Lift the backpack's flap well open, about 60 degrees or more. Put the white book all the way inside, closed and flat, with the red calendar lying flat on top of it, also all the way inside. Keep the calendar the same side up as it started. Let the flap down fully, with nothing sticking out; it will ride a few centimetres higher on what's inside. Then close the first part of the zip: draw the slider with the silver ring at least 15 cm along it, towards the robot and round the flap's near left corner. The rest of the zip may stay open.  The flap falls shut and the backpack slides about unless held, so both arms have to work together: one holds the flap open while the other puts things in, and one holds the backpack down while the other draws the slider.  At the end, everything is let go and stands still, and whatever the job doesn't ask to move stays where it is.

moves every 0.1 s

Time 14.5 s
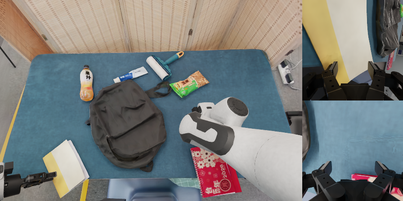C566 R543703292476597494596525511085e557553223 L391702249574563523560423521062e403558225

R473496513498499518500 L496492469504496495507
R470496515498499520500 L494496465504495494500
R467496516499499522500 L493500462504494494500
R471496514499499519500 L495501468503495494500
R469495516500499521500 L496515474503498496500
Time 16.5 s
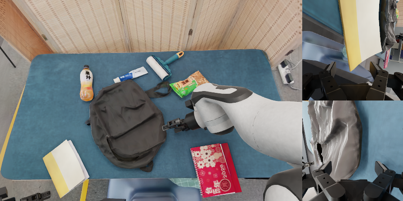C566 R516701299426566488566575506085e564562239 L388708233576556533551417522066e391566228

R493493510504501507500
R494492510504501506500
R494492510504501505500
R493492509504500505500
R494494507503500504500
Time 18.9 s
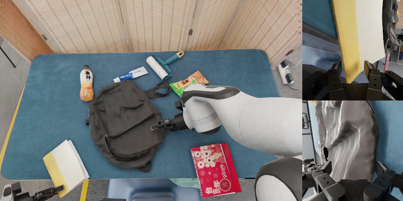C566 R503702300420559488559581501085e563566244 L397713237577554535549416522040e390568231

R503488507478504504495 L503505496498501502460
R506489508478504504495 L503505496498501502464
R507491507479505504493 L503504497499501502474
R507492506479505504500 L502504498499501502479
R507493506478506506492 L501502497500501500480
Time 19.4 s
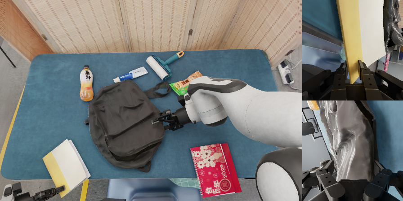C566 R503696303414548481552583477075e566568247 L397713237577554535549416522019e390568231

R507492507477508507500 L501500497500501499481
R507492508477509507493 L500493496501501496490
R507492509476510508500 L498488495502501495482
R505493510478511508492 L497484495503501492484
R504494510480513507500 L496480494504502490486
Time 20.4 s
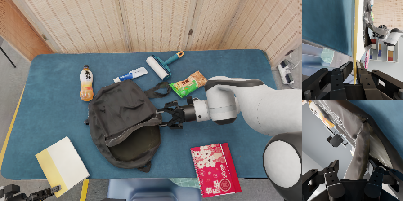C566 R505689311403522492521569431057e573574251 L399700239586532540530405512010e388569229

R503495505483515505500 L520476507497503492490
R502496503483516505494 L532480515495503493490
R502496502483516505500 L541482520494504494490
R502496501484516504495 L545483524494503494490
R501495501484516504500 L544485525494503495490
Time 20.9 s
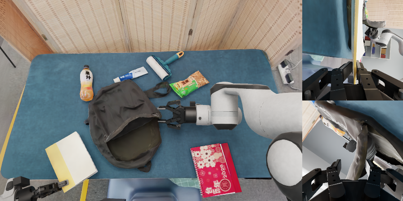C566 R505688315401514510500556417048e575575251 L410696245590526536523404513010e392567230

R501495501485516503495 L531489517495501497490
R501495500485517501500 L517492509496500499490
R501495499485517499492 L506493503497499500490
R501495497485517498500 L500494501497498501490
R502494496485517498494 L499494501497498501490
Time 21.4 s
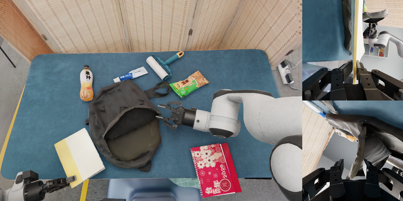C566 R505688319405511530478543412039e574573249 L417695248591525533521404515010e395565231

R502494496486517498500 L499494501
R502495496485516497493 L499494501
R501495496485514495500 L499495500
R501495496485512494494 L499497499
R500495497485511493500 L499499498
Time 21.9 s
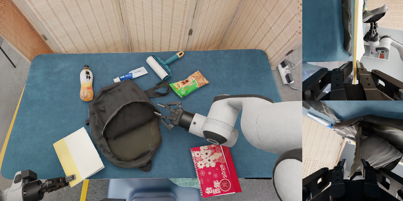C566 R504687321413517546461530413029e571568245 L416693249590527534522404517010e397563229

R499496491488508494470 L500500498
R497497486491504495472 L500501498
R498498484494502496475 L500501498
R501500486495501497484
R498489493491500494490
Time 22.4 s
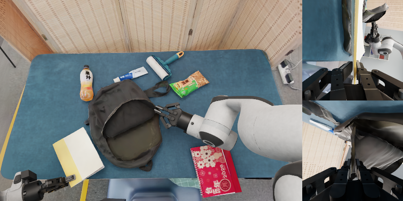C566 R504686320416522549456524414009e568564241 L416693248590527535522404518010e397563228

R494478500486500491491
R491466506482499489491
R488457511481498487492
R488456512481498487493
R489463510483498488493
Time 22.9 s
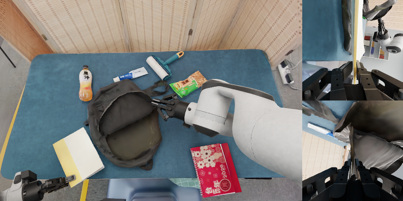C566 R500675326418539543457510410007e561558232 L417693248590527534522404518010e397563228

R492472507485499489493
R496486501490499491493
R498492499491499492493
R499496498492499493493
R499496499492499493493
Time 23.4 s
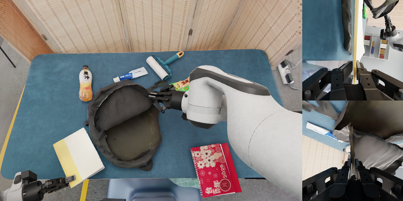C566 R498669329421548537458502409007e557555227 L417693248590527534522404518010e397563228

R498494500493499493493
R497493501494500493493
R497492500494500493493
R498492500494500493493
R498493499495500494493
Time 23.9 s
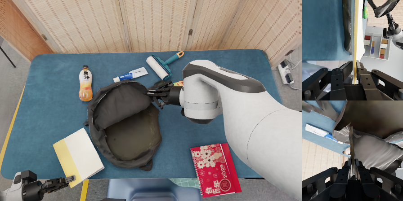C566 R497666332422553534459497409006e557555227 L416693248590527534522404518010e397563229

R500495498496500494493
R501497496497500495494
R501498495498500495494
R501499494499500495494
R501499494499500495494
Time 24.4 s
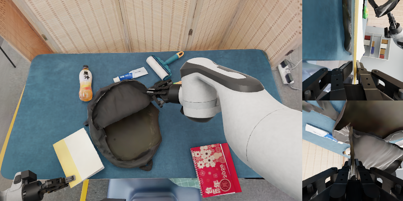C566 R496666332423554533458496409006e556555226 L416693248590527534522404518010e397563229

R501499494499500495494
R501498494499499496494
R501498494
R502500495
R503502495
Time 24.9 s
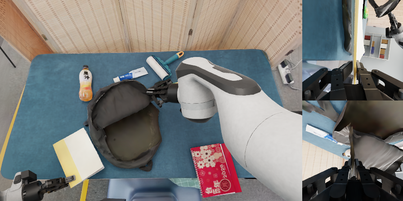C566 R496665332425557533459497409006e555554225 L416693248590527534522404518010e397563229

R503503496
R502503498
R502501500
hold
hold
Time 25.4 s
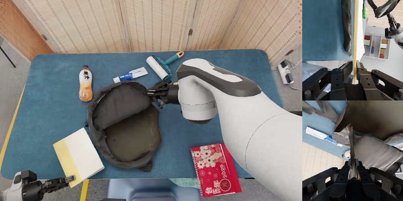C566 R497666331425558532459497409006e555554224 L416693248590527534522404517010e397563229

hold
hold
L513499508499500498490
L526499515498501497490
L528499516497500497490
L535499522496499497490
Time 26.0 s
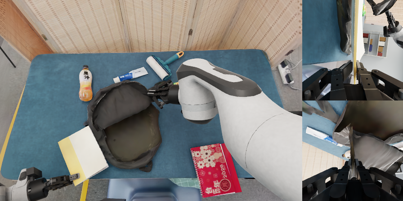C566 R497666331425558532459497409006e555554224 L422693250592523532519403516010e398563230

L538499525494498497490
L530500521494497498490
L532500521493498499490
L534500523493497499490
L539499527492497499490
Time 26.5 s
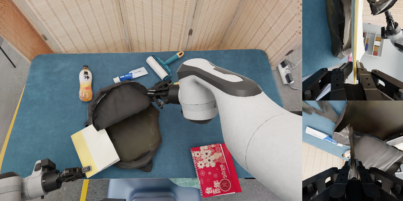C566 R497665331425558532459497409006e555554224 L434692258593519531513403519010e401563234

L543499528491498499490
L535499523492498500490
L534499523492498501490
L534499525492497501490
L530499523493497501490
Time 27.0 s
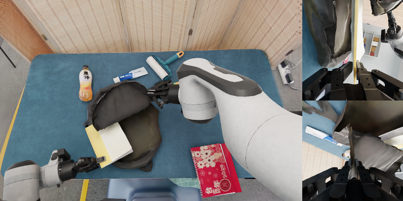C566 R497665331425557532459497409005e555554224 L448691267594516529509403524010e407563238

L532499525493498501490
L534500527493498500490
L525500522494498501490
L526501525495498501491
R500502499 L526502530496498501491
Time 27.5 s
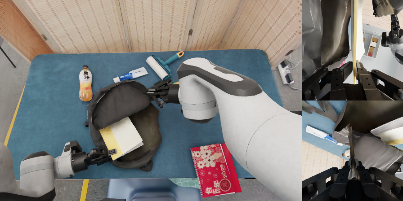C566 R497665331425557532459497409005e555554224 L459691274595515528507404528009e412563241

R500502499 L528504537497498500491
R499502499 L530506541
R499502498 L523514531500500505491
R498502498 L515521520501501511491
R498502498 L507525511502501515491
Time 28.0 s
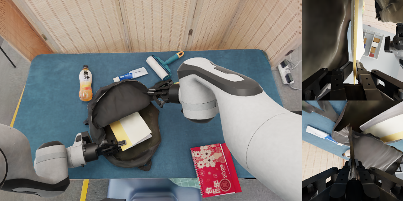C566 R497665331425557532459497409005e555554224 L467693283595518527511404527009e417564245

R499502498 L503527505503500518491
R499502498 L501525501503500519491
R499502499 L502521499503500521490
L502517498503500522490
L502516497501499523490
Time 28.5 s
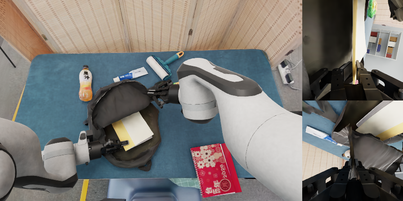C566 R497665331425557532459497409005e555554224 L468702284590536525531407521010e422563244

L501514496499499523491
L501513495498499523490
L500511495497498523490
L500511495496498522490
L500512495494498523490
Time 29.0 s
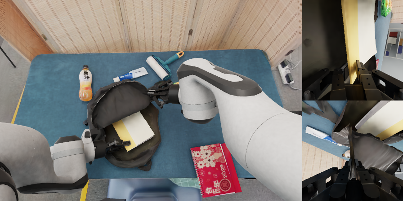C566 R497665331425557532459497409005e555554225 L469704285580555525552416518012e429557236

L499515495492497524490
L498517493492497520528
L495518491492496515528
L492519489493496511526
L494513492494495506518
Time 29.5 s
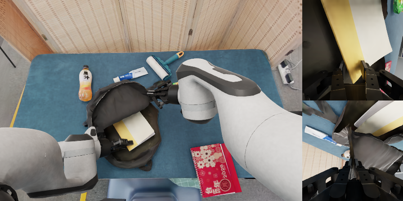C566 R496666330424557532460497409004e555554225 L470707284570567522564426520035e434555232

R502499501 L495508495495495504509
R502499502 L496506497496495504500
R502499501 L498503498497496503500
R502499501 L498502498498498502500
R502499501 L498501498
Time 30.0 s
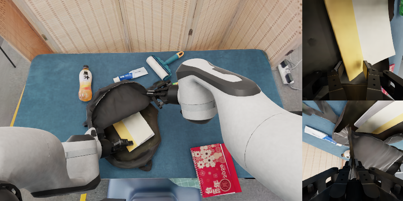C566 R496666330424557532459497409004e555554225 L469709284568570522566429525040e434555233

R502499501 L498500498
R502499501 L498500498
R502499501 L498500498
R502499501 L496497497500500500508
R502499501 L493494496500500500508
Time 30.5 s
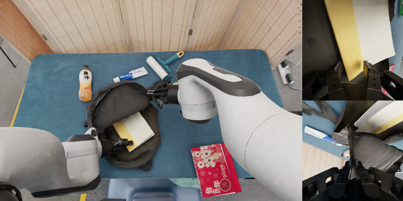C566 R496666330424557532459497409004e555554225 L469708284567571522566429526045e434555232

R502499501 L485487493500500500508
R502499501 L479480491
R502499501 L471470490
R502499501 L466463489
R502499501 L489462494501504496516
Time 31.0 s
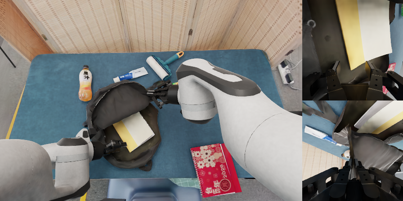C566 R496666330424557532459497409004e555554225 L461703281565573521568432527051e433552224

R502499501 L515463497500508493516
R502499501 L538467499499511491514
R502499501 L536476499498510492505
L540479496498511493500
L542479495498511493500
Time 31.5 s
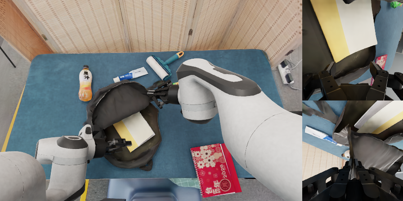C566 R496666331424557532459497409004e555554225 L470695280571569514565428522066e434550216

L547477494498512492500
L538480495499510493500
L538481492499510494500
L539481489500510494500
L544480486500511494500
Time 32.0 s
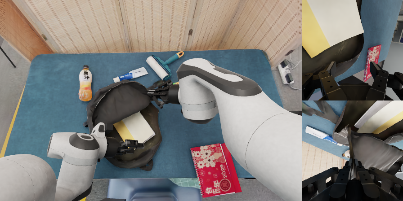C566 R497665331425557532459497409004e555554225 L484691276576565504564425517066e437549213

L537482489500509494500
L538486488500507494500
L540489486501506494500
L545491482501506493500
L537492485502505494500
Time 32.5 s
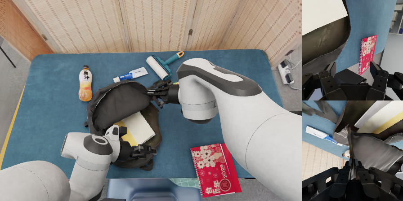C566 R497665331425557532459497409004e555554224 L498688270578563497563423512066e440549211

L537497483503505494500
L536502482503505495500
L539507478504505495500
L531508483504504496500
L531512481504504497500
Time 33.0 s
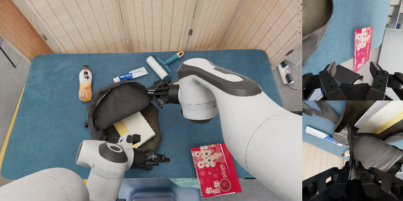C566 R497665331425557532459497409004e555554224 L510689262580560495560421509066e443549212

L532514481504504497500
L537515479505504496500
L532512484504504496500
L534513484504504497500
L536514485505503497500
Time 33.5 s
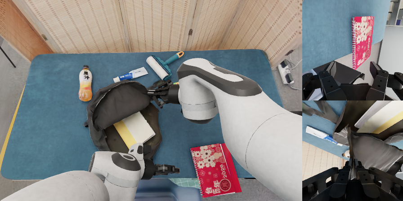C566 R497665331425557532459497409004e555554224 L520694253580559494560420506066e447551216

L540516482505503496500
L534514486504503496500
L535515485504503497500
L536516485505502497500
L539517483505502497500
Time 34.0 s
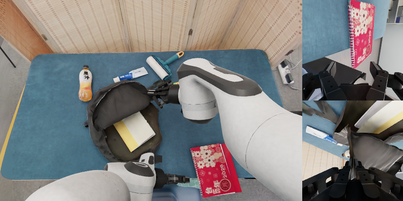C566 R497665331425557532459497409004e555554224 L530699244581558494559419503066e453554222

L535514485504502497500
L532514488504502497500
L529512492504502497500
L527511495504502497500
L525509496504501497500
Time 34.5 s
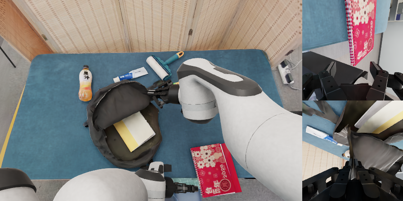C566 R497665331425557532459497409004e555554224 L538704237581558493558419501066e459557227

L523507498504501497500
L521506499504501497500
L519505500504501497500
L518504501504501497500
L518503502504501497500
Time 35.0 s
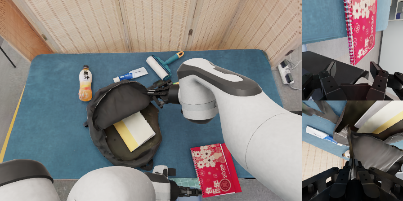C566 R497665331425557532459497409004e555554224 L541706234581558493558419500066e462560229

L518503502504501497500
L516502503504500497500
L514501505504500497500
L512500506503500497500
L511499507503500497500
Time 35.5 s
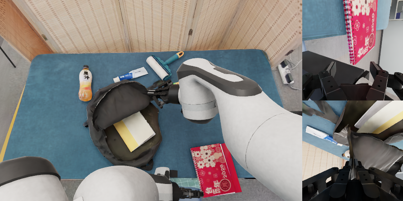C566 R497665331425557532459497409004e555554224 L543707233581558494558418499066e463561230

L511499507503500497500
L511499508503500497500
L510499507503500498500
L507500505
L504500502
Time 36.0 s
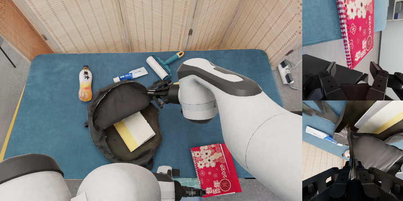C566 R497665331425557532459497409004e555554224 L546707234582557495557418497066e464561231

hold
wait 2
L499499501
L498499501
L499499501
hold
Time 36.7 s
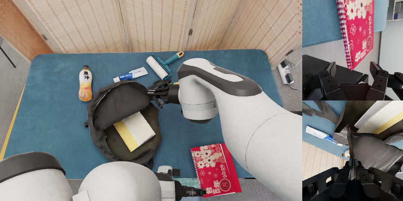C566 R497665331425557532459497409003e556554224 L546707235582557495556418497066e464562232

hold
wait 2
R504510492506500503496
R509520483512500507496
R513529477517500510496
R515532476517500511496
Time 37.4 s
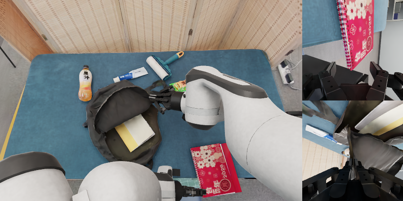C566 R499670326422550537459504409003e557554225 L546707235582557495556418497066e464562232

R513528482516500510496
R510523488514500508497
R508517493513501507497
R506513496511501506497
R505511497510502505497
